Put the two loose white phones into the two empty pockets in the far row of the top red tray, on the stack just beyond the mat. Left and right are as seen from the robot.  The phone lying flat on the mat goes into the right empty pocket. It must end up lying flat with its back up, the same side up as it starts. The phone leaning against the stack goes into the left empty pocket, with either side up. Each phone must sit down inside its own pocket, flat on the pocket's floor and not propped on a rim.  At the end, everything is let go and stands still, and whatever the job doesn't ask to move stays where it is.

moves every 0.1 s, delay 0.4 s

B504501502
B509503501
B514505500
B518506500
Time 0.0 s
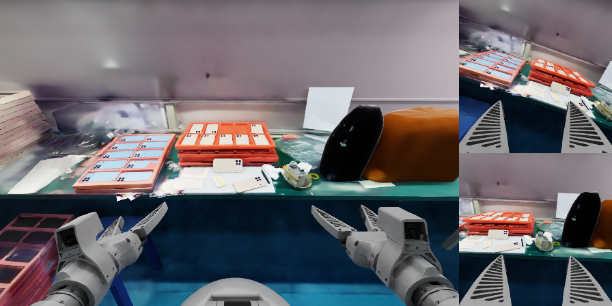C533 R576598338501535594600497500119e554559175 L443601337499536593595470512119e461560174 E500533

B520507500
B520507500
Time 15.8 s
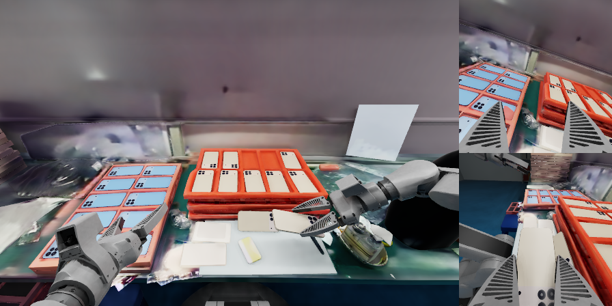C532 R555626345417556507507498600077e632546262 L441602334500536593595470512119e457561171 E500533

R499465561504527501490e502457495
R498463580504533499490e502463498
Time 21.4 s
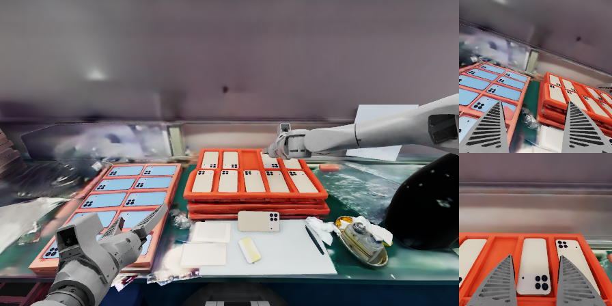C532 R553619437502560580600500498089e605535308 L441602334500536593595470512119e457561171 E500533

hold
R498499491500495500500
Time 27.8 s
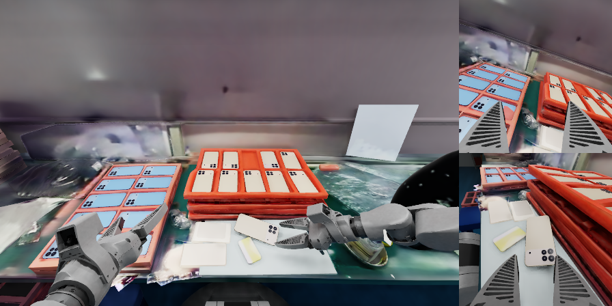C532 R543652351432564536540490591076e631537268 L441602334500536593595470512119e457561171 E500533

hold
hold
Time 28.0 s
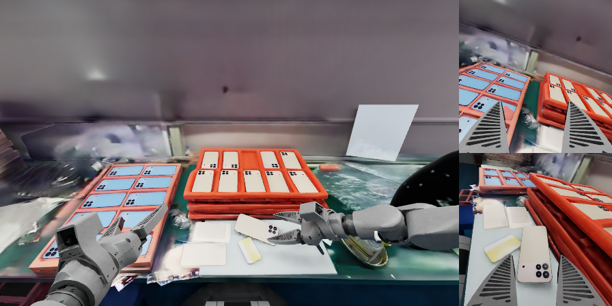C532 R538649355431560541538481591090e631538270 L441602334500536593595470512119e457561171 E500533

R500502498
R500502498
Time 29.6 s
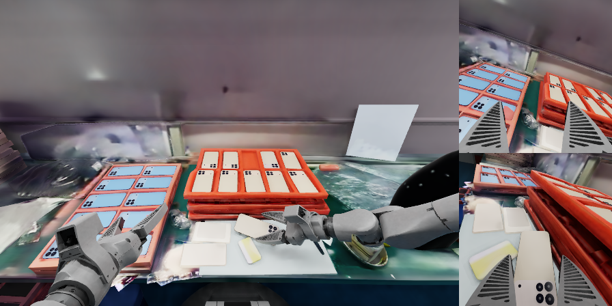C532 R528656360431558542537478591093e625542281 L441602334500536593595470512119e457561171 E500533

R498499502
R498498502
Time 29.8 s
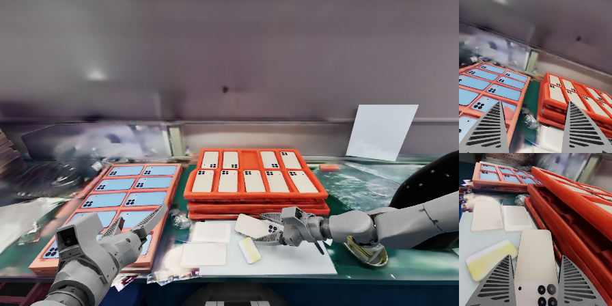C532 R527658360431559542536479591093e624544283 L441602334500536593595470512119e457561171 E500533

R499498502
R499498502
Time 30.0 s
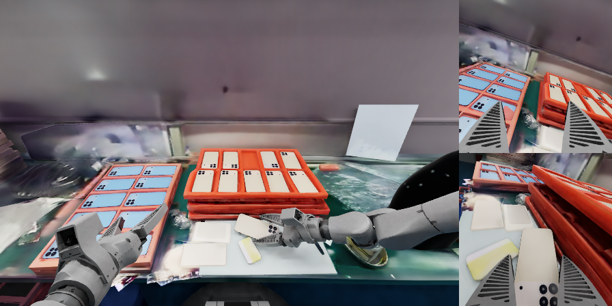C532 R527659360430559541536479591093e624545283 L441602334500536593595470512119e457561171 E500533

hold
hold
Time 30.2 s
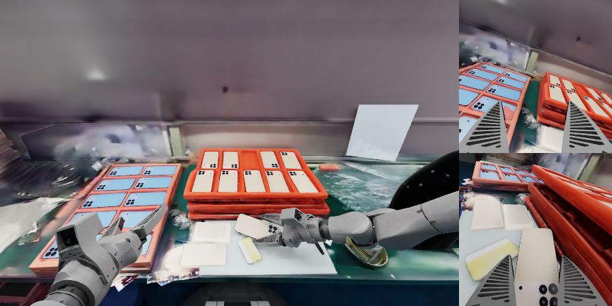C532 R527659360431559542536479591093e624545283 L441602334500536593595470512119e457561171 E500533

hold
hold
R500500500500500500469
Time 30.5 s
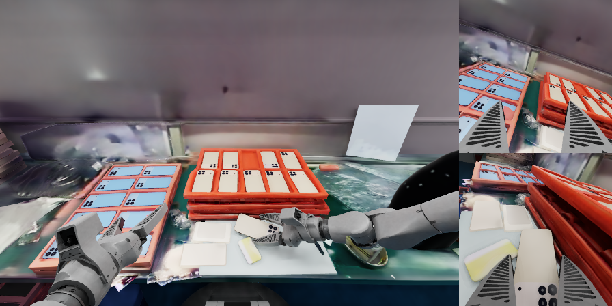C532 R527659360430559542536479591093e624545283 L441602334500536593595470512119e457561171 E500533

R500500500500500500469
R500500500500500500485
R500500500500500500486
R500500500500500500486
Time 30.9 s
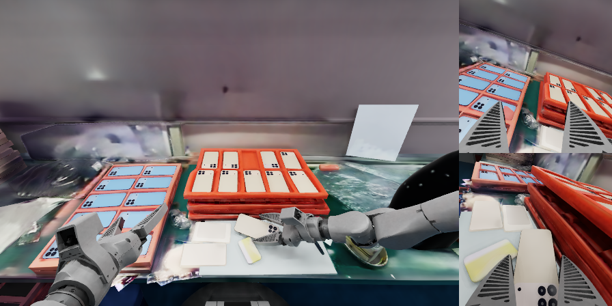C532 R527659360430558542536479591085e624545283 L441602334500536593595470512119e457561171 E500533

R500492494
R500484488
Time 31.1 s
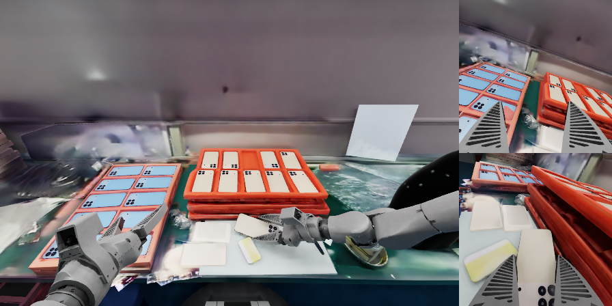C532 R527659360430558542536479591078e624545283 L441602334500536593595470512119e457561171 E500533

R501472482
R501463480501501500490
R501449489503507506490
R501439497505512511490
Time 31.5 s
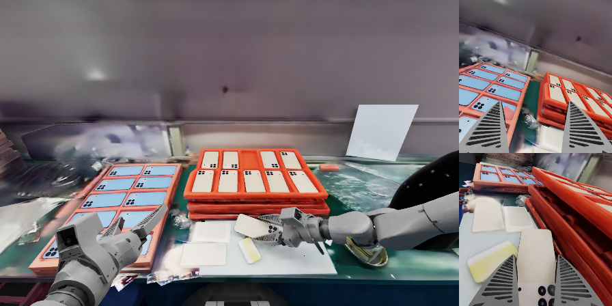C532 R526657358430559541537479591078e625543282 L441602334500536593595470512119e457561171 E500533

R502438502505515513490
R501438507505517514490
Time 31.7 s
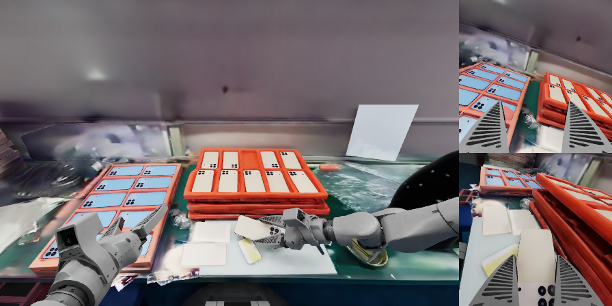C532 R526654354430559541536480591078e627541279 L441602334500536593595470512119e457561171 E500533

R502447520504519512490
R502456532502520510490
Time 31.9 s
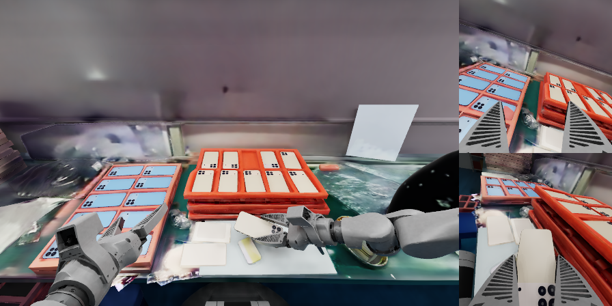C532 R526642350430555546543480588078e631537269 L441602334500536593595470512119e457561171 E500533

R499473548498519506490
R496489556495518503490
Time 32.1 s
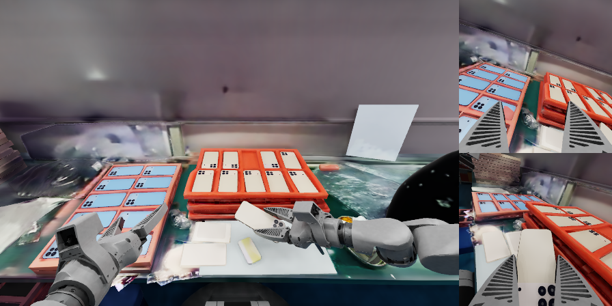C532 R526630351431547555554482582078e633536258 L441602334500536593595470512119e457561171 E500533

R492502555494516500490
R491509554493515500490
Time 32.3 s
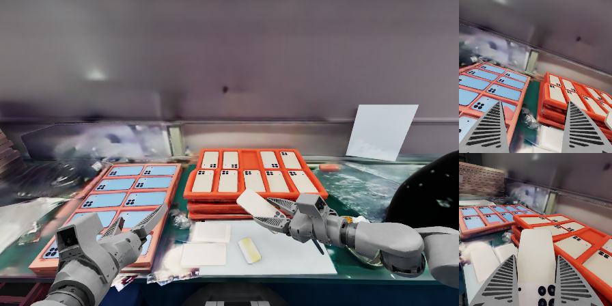C532 R527620356436540566567486573078e633536253 L441602334500536593595470512119e457561171 E500533

R492511556493514499490
R494509558493515499490
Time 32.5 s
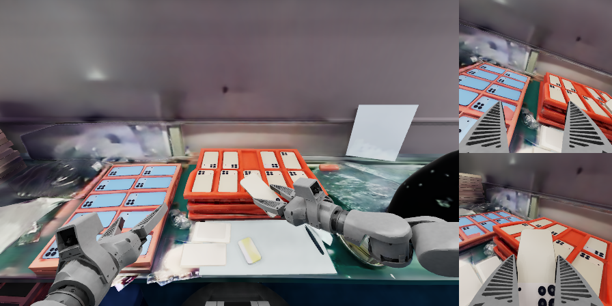C532 R529615368446539575578490561078e633535261 L441602334500536593595470512119e457561171 E500533

R494508560494515499490e466514546
R495508560494515499490e462518542
